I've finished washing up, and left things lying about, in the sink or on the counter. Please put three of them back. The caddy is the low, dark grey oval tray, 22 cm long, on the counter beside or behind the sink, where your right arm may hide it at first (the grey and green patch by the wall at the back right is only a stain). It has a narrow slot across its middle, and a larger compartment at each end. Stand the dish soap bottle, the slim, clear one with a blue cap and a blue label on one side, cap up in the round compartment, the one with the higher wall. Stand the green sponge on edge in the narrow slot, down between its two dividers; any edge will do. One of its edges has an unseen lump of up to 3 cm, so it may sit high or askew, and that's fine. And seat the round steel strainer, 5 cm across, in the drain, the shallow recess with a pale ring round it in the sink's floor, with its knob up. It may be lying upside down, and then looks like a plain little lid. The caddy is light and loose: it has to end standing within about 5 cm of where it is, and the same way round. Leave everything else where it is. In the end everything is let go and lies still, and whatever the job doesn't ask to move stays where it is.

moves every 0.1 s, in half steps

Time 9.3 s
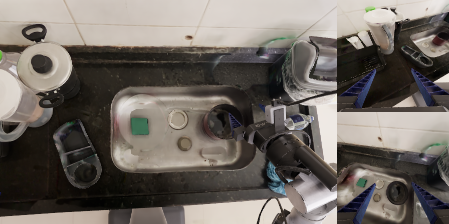C578 R575668287475561575595502530104e606666193 L395665233529558576594499465103e400626120

L518508505496504494472
L534518508493510488472
L567532519491516482484
L589540528487520479500
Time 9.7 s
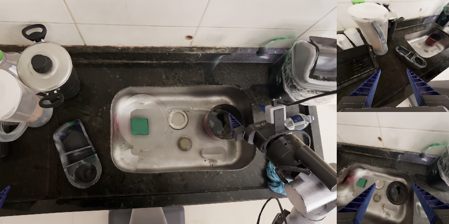C578 R575668287475561575595502530104e606666193 L405670236541558570590488458076e394626125

L610544533487524475500
L612544535489524474500e447514571
L618542533489524476500
L618538535491524478500
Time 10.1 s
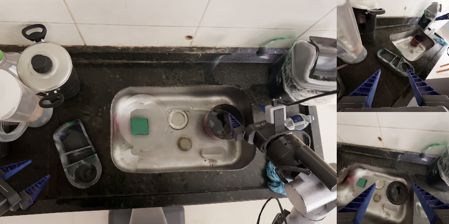C578 R575668287475561575595502530104e606666193 L429679243561555557578469445076e384627141

L620536533491524480500
L618536531493524480500
L607530525495522484500
L595526524497518486500
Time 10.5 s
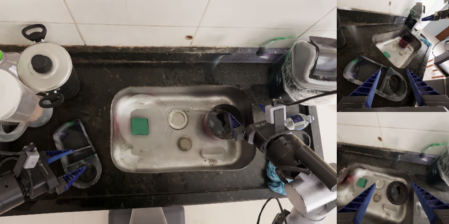C578 R575668287475561575595502530104e606666193 L450685249575549544565458436076e377628160

L593524522499518488500
L595524522498520490500
L607524523500522490500
L619526525504522490500
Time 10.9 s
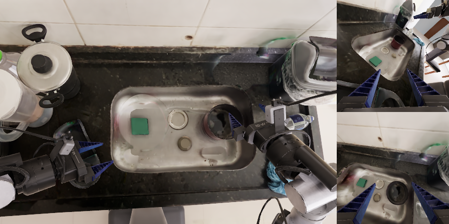C578 R575668287475561575595502530104e606666193 L473691254585542532550453427076e380642180

L625528520506524492500
L625530520506524496500
L623536518508522502500
L621540516510522506500
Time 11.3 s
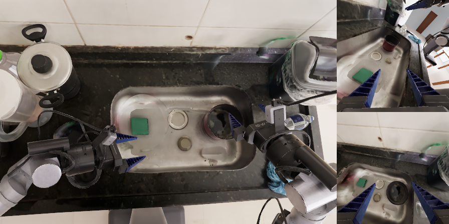C578 R575668287475561575595502530104e606666193 L499699258590539519536457418076e392657199

L615548513513522511500
L611556513515522517500
L603568509517520525500
L595576510519518529500e597520566
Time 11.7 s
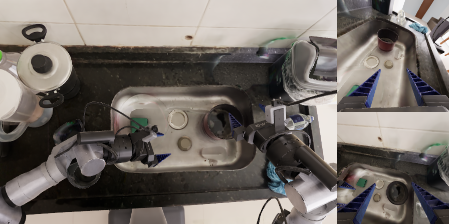C578 R575668287475561575595502530104e606666193 L519710261586549512530469410076e407663214

L580586506520518535500e601516555
L568592507518514541500
L552592508516512543500
L540590506516512543500
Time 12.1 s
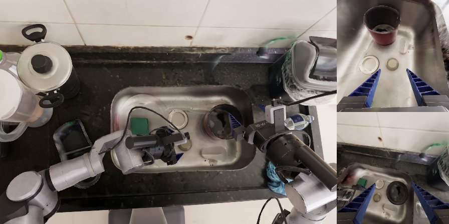C578 R575668287475561575595502530104e606666193 L535731262568572512524493403076e430666225

L524568507511506532500
L514544503507502520500
L502524504502500510500
L502506500
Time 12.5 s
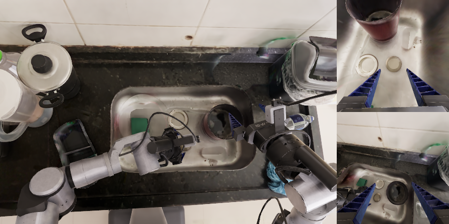C578 R575668287475561575595502530104e606666193 L538739263559580514523500403076e441666227

hold
hold
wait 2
L506518502
L514536501
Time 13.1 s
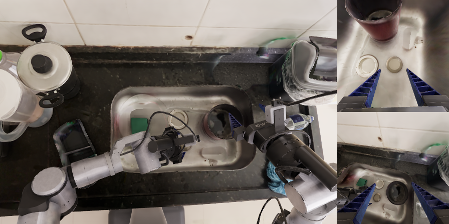C578 R575668287475561575595502530104e606666193 L539740263559580514523500403076e442666227

L516550499
L516558501
L510542502
L504526500
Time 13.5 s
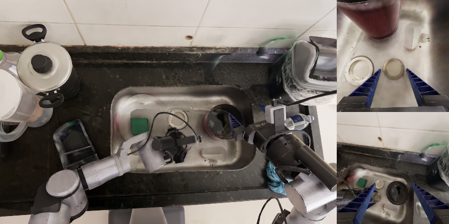C578 R575668287475561575595502530104e606666193 L542749263559580513523500403076e449669225

L502514500
L504512498500502500500
L502508500
hold
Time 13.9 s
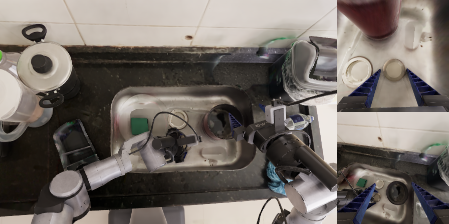C578 R575668287475561575595502530104e606666193 L543751264559580513522500402076e450669224

hold
hold
hold
R480502493500494508460 L500502498500500500471
R461504488501488516460 L500504498500500500471
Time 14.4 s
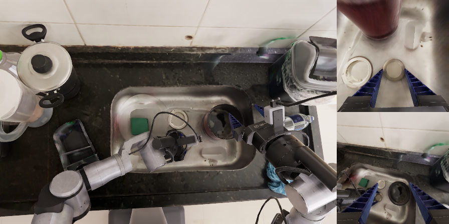C578 R573668286472560575595504532090e606667193 L543751264559580513522500402064e450669224

R439506481501478532460 L500504498500500500484
R423508476504468546460e470540467 L498502500500500502494
R425510475502464554464e463542470 L498480500500500502494
R431510475501462556480 L498458500500500500494
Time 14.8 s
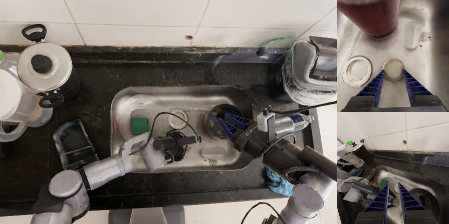C578 R557669281439545565579529554029e600675187 L543751263558581513522500403053e450669224

R433506477501462558494 L488440507486484499504
R433506475501460560500 L474438511470466497500e471470523
R429502473503460556500 L465440520462458496500e469472521
R429502473500462552500 L459446522460454496500
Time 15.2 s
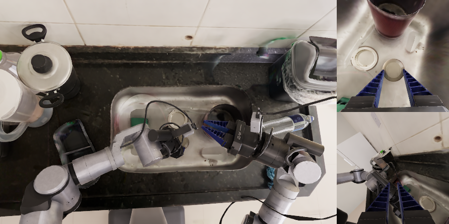C578 R540669274408507539536555576023e588682190 L536738265556582508546477414053e443664228

R441502479500472538500 L463446522460448494500
R455502486499482526500 L467444520459448490500
R476500493501492512500 L471440515461450488500
R492500498e514496495 L471440515461448488500
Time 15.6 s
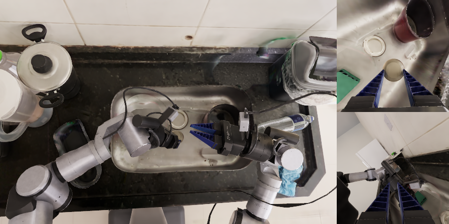C578 R532669271404492528518559579023e582684193 L529727269559580506571451450053e435662229

Re522492493 L476436511463448484500
R500504498 L479434513465448482500
L482430511465450480500
L486426509465452478500
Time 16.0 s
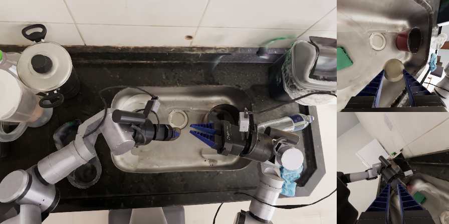C578 R532669271404492528518559579023e584683192 L525713271567574509574433496053e427662226

L488424509467454474500e465520474
L490420508467454472500e469524469
L492416506467454470500
Re514494497 L496412506469458469500
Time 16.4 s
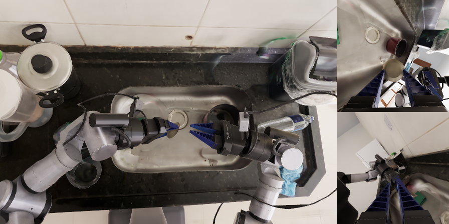C578 R532669271404492528518559579023e584683192 L523699272576563515556424534053e420665222

Re514494495 L500408504468462467500
R500504498 L502404506468464465500
L502406506470470465500
L502408504472476467500
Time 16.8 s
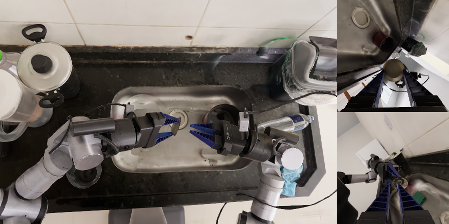C578 R532669271404492528518559579023e586683191 L524678273585546524521428566053e417668217

L498428504479484475500e505516488
L498448502487490483500e508514492
L498474502494494492500
L498490500
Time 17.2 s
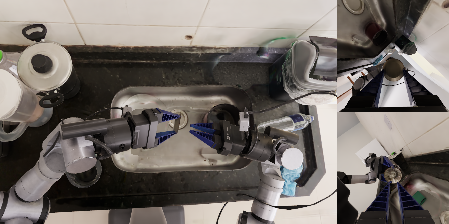C578 R532669271404492528518559579023e586683191 L524669274588540526509433573053e417670216

L498496500
hold
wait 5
R484498505
R466496510
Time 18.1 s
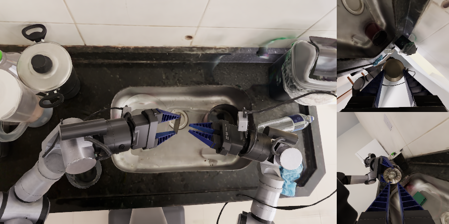C578 R530669272405492529519559578023e585683192 L523669274588540526509432573053e417669216

R453492512
R451490512
R462492508
R476494505
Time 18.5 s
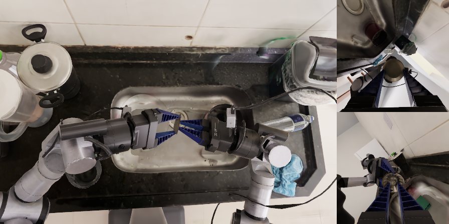C578 R522668274404492528519559579023e582684193 L523669274588540526509432573053e417669216

R488496505
R494498502
hold
hold
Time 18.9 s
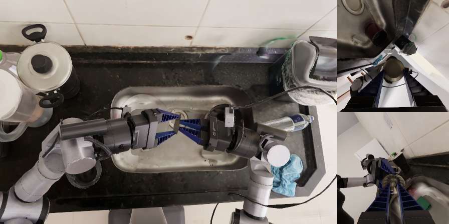C578 R521668274404492528518559579023e582684193 L523669274588540526509432573053e417669216

R498498502500498500477
R498498502500498500477
R500500500498500500491
R500500500500500500491
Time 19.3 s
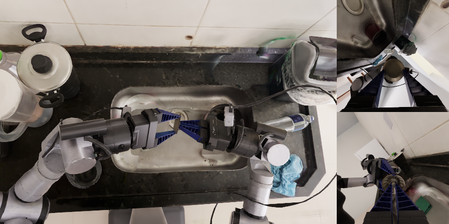C578 R521668274404492528518559579010e582684194 L523669274588540526509432573053e417669216

R500500500500500500491
hold
L502500500500500500533
L502500498500500500533
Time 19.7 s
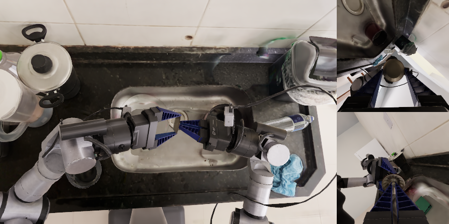C578 R521668274404492528518559578010e582684194 L523669274588540526509432573072e417669216

L484492493500500500521
L465482490
R518500497 L437478481510510508500
R534498494500500496491 L419480470521520515500
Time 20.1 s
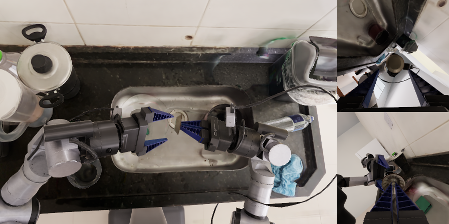C578 R523667274404493527518559579009e583683194 L514666270588542522516429569084e411666214

R542528500499500474491 L414490466531526523500
R538558504500498456491 L420500460537532526500
R527576511500496448491 L426506455537536528500
R517586513497494444491 L428508453539536528500
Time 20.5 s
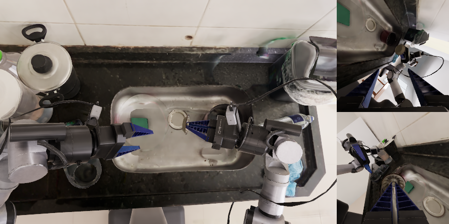C578 R530681275406524526535552578009e591678197 L497666261583554514545420540084e400659210

R511590516497494444491 L430506451539534528500
R509590518498492446491 L430504449539534528500
R507588520498490446491 L430500451537532526500
R507588522497490444491 L430500453533528524500
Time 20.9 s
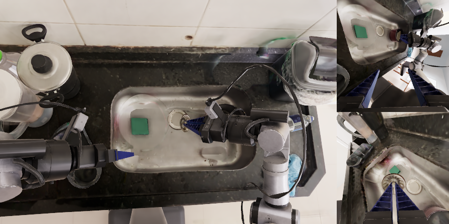C578 R532698279420556521548539579009e595672204 L484667251575565511565424507084e392653206

R507586522497488442491 L446500462523518517500
R509584522495486442491 L461500474515510511500
R511580524495486444491 L479500487506506506500
R511580524497484444491 L494498496
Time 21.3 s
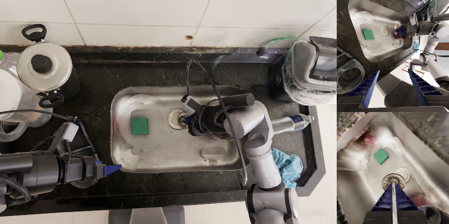C578 R536719285454588512553516583009e589666218 L476667245570570512571430492084e388650201

R509578522498484448491
R509574522498484452491
R509556516498488464491
R506540510499492476491
